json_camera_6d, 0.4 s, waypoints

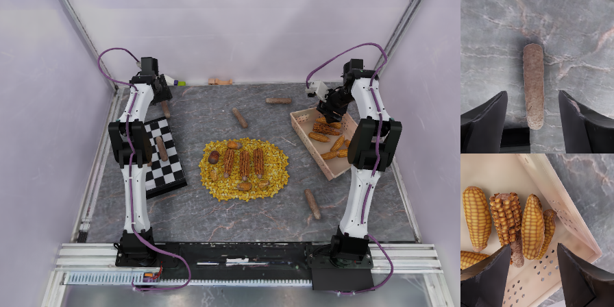R 379 -149 1071, -28 23 93, 35 -88 32, 50. L -288 -225 1172, -10 -11 99, 94 -34 6, 51. Camera 959, -4 -49 -87
{"right": {"position": [0.379, -0.149, 1.071], "rotation": [-0.892, -0.420, -0.167, 0.354, -0.879, 0.320], "gripper": 0.050}, "left": {"position": [-0.288, -0.225, 1.172], "rotation": [-0.333, -0.932, -0.141, 0.938, -0.343, 0.056], "gripper": 0.051}}

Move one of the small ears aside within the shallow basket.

{"right": {"position": [0.389, -0.133, 1.099], "rotation": [-0.892, -0.426, -0.152, 0.352, -0.865, 0.359], "gripper": 0.051}, "left": {"position": [-0.288, -0.225, 1.172], "rotation": [-0.333, -0.932, -0.141, 0.938, -0.343, 0.056], "gripper": 0.051}}
